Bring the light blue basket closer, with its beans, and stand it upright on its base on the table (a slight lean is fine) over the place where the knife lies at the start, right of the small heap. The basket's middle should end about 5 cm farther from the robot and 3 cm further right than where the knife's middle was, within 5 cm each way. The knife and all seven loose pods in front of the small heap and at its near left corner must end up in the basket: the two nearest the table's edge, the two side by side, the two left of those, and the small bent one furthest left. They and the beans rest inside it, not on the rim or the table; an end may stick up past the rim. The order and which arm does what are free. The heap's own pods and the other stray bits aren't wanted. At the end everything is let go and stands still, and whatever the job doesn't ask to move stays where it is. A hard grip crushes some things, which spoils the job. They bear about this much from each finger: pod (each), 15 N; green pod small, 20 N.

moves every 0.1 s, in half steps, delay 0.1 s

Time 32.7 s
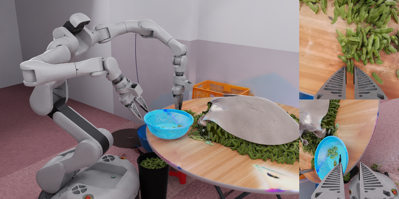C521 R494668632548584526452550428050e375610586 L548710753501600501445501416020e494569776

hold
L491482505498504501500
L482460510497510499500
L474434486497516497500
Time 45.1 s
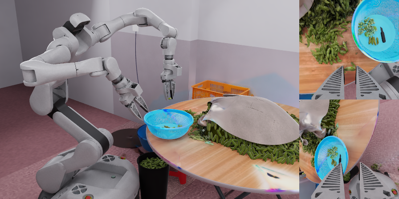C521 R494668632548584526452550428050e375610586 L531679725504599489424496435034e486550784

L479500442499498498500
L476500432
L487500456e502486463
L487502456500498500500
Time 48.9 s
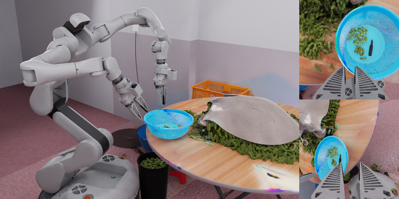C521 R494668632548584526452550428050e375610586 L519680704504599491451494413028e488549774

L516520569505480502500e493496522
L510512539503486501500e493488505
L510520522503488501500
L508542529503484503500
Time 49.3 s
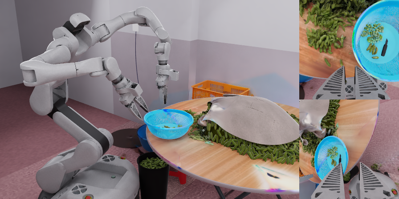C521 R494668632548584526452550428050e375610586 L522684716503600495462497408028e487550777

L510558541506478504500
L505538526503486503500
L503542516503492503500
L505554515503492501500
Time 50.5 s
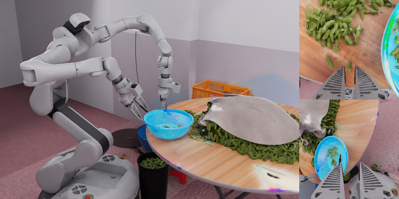C521 R494668632548584526452550428050e375610586 L523706725499600500477500403028e493561774

L504516499
L504516499
L504514499
L504514499
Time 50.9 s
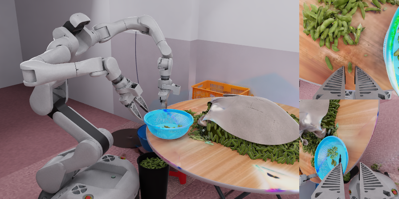C521 R494668632548584526452550428050e375610586 L523708725499600500477500403028e493562774

L504510499e502512506
L504504499e503510508
L503504503
L503502501
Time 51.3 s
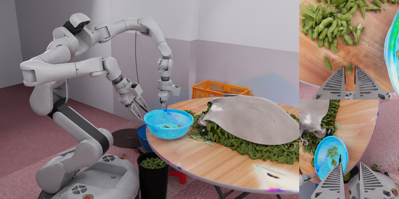C521 R494668632548584526452550428050e375610586 L523710724500600500477500403028e493564774

hold
hold
hold
L501502502500500500481
L500504500500500500481
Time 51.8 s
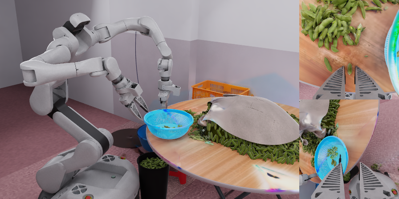C521 R494668632548584526452550428050e375610586 L523710724500600500477500403023e494564774

L500502500500500500493
hold
L501474497497506499500
L501448496497514497500
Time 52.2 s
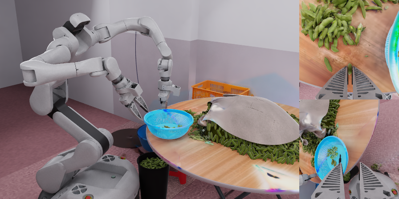C521 R494668632548584526452550428050e375610586 L523709725500600500476500403011e493563775

L500422481494522496500
L499408468492526494500
L499402460490528495500
L496404459490528495500
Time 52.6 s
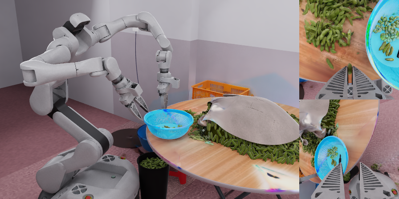C521 R494668632548584526452550428050e375610586 L523695721502600496461497408011e490556778

L496420465492522496500
L497438473494516496500
L499466485497508497500
L498488494
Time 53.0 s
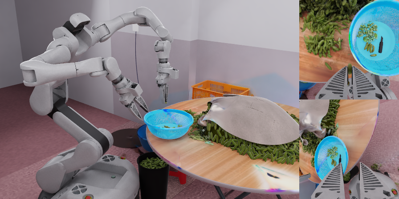C521 R494668632548584526452550428050e375610586 L522680715504600491449494414011e486549780

L497498497
L497498497
L497498497
L497498497
hold
L511500471
L523500445
L516502454
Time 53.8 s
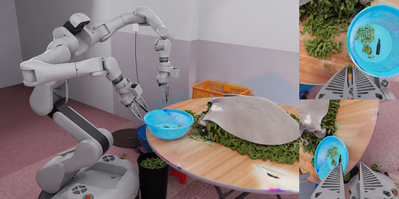C521 R494668632548584526452550428050e375610586 L525679711505599490448494415011e487548777

L514512455498500501500
L520516442
L525520434498500501500
L514516455
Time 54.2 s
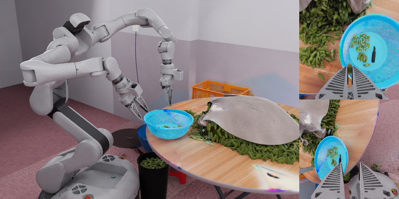C521 R494668632548584526452550428050e375610586 L530680700506599489448493415011e489551767

L509526461e516532467
L516536448496500501500e518544460
L518550449
L511534466
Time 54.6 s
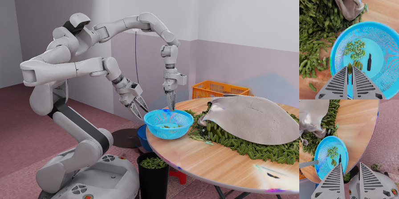C521 R494668632548584526452550428050e375610586 L533685690506599487448492415011e492557758

L511536466
L519544457497500499500
L518554449e509562452
L511538466e506550468
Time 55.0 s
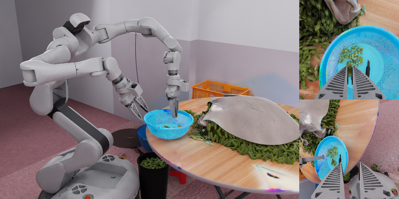C521 R494668632548584526452550428050e375610586 L537692681506599485448491415011e493564749

L503552484
L510562480
L502544482501500502518
L495518493501502502518
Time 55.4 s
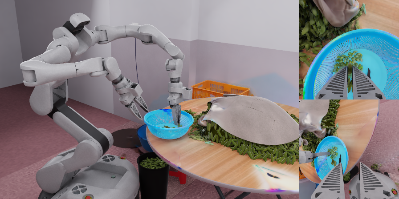C521 R494668632548584526452550428050e375610586 L540701676506599486448491415015e494572743

L496480508500502500511
L498454518e507476538
L499434539500500500500e507464563
L493432560503502501500
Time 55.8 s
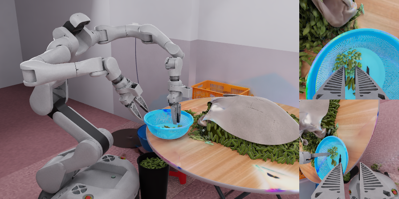C521 R494668632548584526452550428050e375610586 L539696678506599486447491416028e494570746

L493430570
L493430570500502500500
L496444561
L497456546
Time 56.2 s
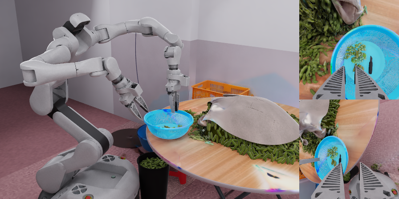C521 R494668632548584526452550428050e375610586 L537684691505599487445492417028e494562759

L498478524
L499492509
L497500503
hold
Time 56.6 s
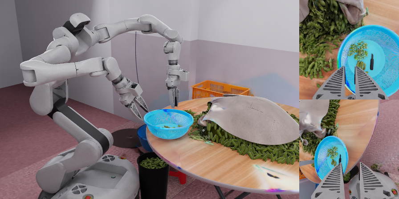C521 R494668632548584526452550428050e375610586 L537679695505599486445492417028e493559765

hold
hold
hold
L496502531504492501500
L492506560505484502500
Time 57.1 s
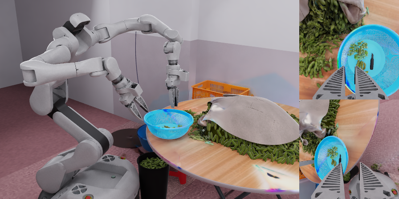C521 R494668632548584526452550428050e375610586 L536680697505599487446492416028e493559766

L498502541503486501500
L499506540503486501500
L496516554503482503500e490486527
L494520568503480503500e488486532
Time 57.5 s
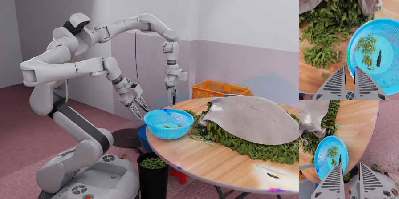C521 R494668632548584526452550428050e375610586 L534682708504600492455494411028e492558772

L502502531500490500500
L500510530500488500500
L494526549503484501500
L493532564505482502500
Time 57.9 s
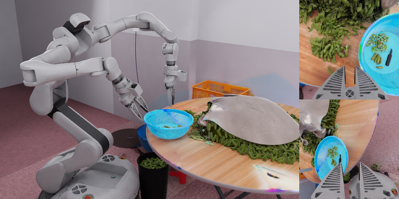C521 R494668632548584526452550428050e375610586 L533686718503600494464496407028e490556777

L497516535503488501500e494492508
L497518535503488501500e494492506
L500520542503484501500
L495530557503480503500
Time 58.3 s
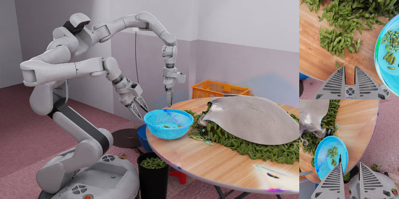C521 R494668632548584526452550428050e375610586 L532691728502600498474498403028e490557781

L497518535503488501500
L498528524500492500500
L499542526500490500500
L498546530503490501500e506516498
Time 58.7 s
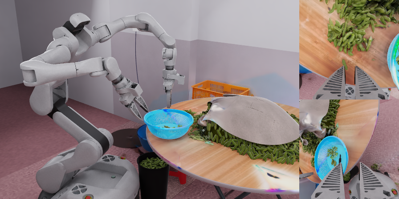C521 R494668632548584526452550428050e375610586 L531697736501600499483499401028e489559784

L500538523503494501500e506510494
L504522511
L506522506
L505524502
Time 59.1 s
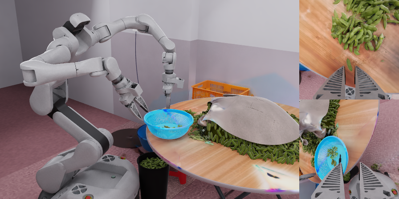C521 R494668632548584526452550428050e375610586 L530703739499600500487500401028e490561784

L505522502
L504518501
L506516500
L506514500
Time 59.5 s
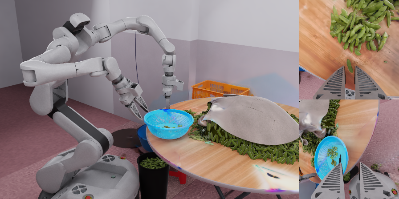C521 R494668632548584526452550428050e375610586 L529707740499600500487500401028e491563784

L507514502
L506514500
L508512499
L508506499
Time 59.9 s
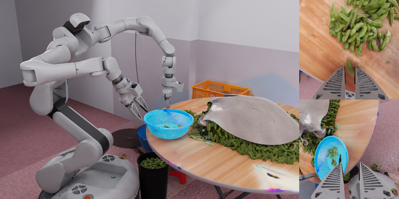C521 R494668632548584526452550428050e375610586 L529709740499600500487500401028e491565783

L508502499
L508500497
L508500497
L506502500
L504502501
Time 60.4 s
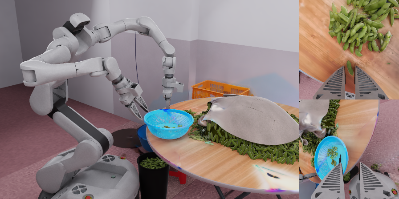C521 R494668632548584526452550428050e375610586 L530710740499600500487500401028e492565783

hold
hold
L502500499500498500482
L502500499500498500482
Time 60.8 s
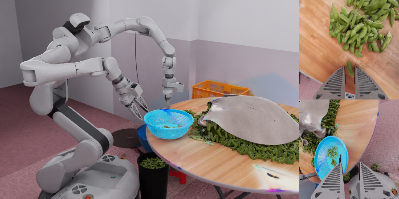C521 R494668632548584526452550428050e375610586 L530710740500600500487500401023e492565783

L500500500500500500492
hold
hold
hold
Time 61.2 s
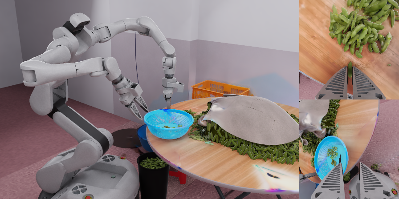C521 R494668632548584526452550428050e375610586 L531710740500600500487500401012e491564783

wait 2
L495470493497508499500
L495440487497516497500
L490428459496522495500
L482428432494526496500
L476432419494528496500
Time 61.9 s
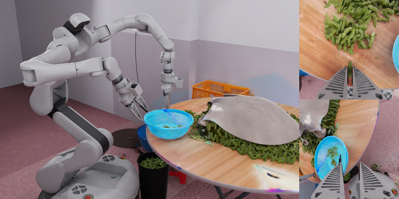C521 R494668632548584526452550428050e375610586 L528699734501600497476498403012e489559784

L473436418496528495500
L471436417495528498500
L471436417495528498500
L475448430497522497500
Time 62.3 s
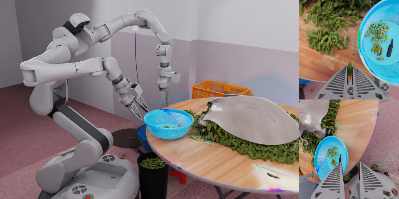C521 R494668632548584526452550428050e375610586 L524686717504600493457495410012e488552780

L478460444497518497500
L486478471497510499500
L493492492
hold
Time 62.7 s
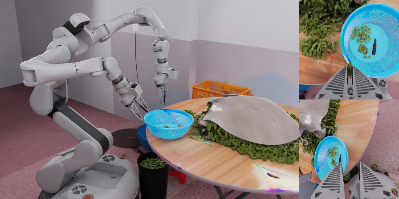C521 R494668632548584526452550428050e375610586 L521680708505599491449494414012e487548775

hold
L501500472
L502502446
L504514433498500501500
L505524430497500499500
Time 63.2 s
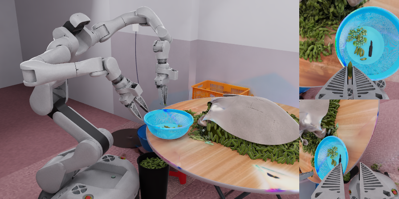C521 R494668632548584526452550428050e375610586 L521679701505599490448494415012e488549770

L501524438
L501534442498500501500
L503546444496500499500
L502546451
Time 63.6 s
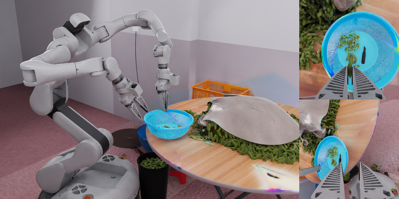C521 R494668632548584526452550428050e375610586 L522685688505599488448492415012e490553760

L504550456
L505556454497500499500e516556467
L504556458e517556475
L501560478
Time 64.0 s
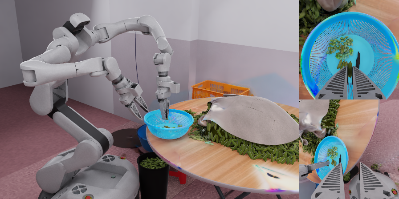C521 R494668632548584526452550428050e375610586 L523694678506599485448490415012e493560752

L501558485
L500536489500500500518
L501514497500500500518e505520502
L504476501499500498511e502498518
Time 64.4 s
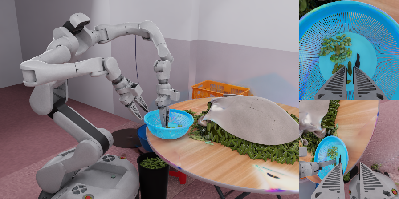C521 R494668632548584526452550428050e375610586 L522702674505599485448490415022e494567749

L501454510
L497428520
L494414532
L493412547500500500540
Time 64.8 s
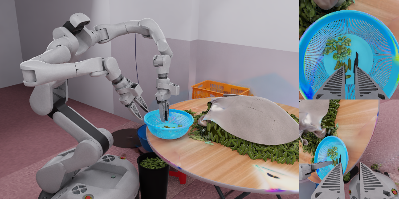C521 R494668632548584526452550428050e375610586 L522692677506599485448490415028e494562754

L490416556500500500540
L492418560499500498523
L489420559499500498506
L491434548
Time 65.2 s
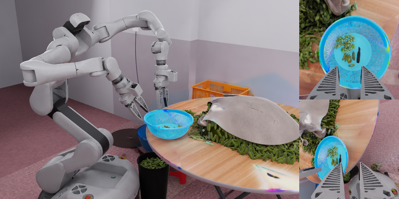C521 R494668632548584526452550428050e375610586 L519676688506599485447490416068e490552767

L494448538e469450526
L497472522e479462505
L504478501
L497494499
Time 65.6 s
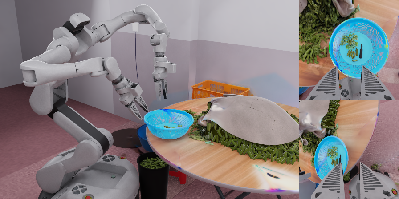C521 R494668632548584526452550428050e375610586 L518668694506599485448491415069e486545773

L496500499
L496500499
hold
hold
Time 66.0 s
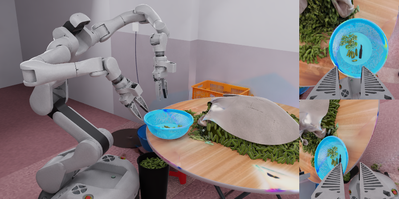C521 R494668632548584526452550428050e375610586 L518667694506599485448491415069e485544773

hold
hold
hold
hold
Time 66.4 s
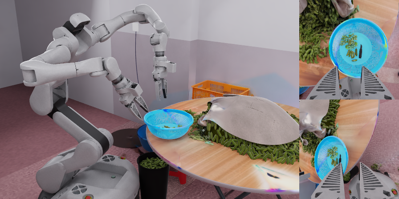C521 R494668632548584526452550428050e375610586 L518667694506599485448491415069e485544773

hold
hold
hold
hold
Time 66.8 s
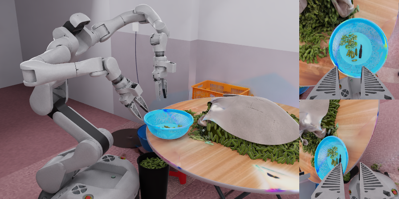C521 R494668632548584526452550428050e375610586 L518667694506599485448491415069e485544773

done
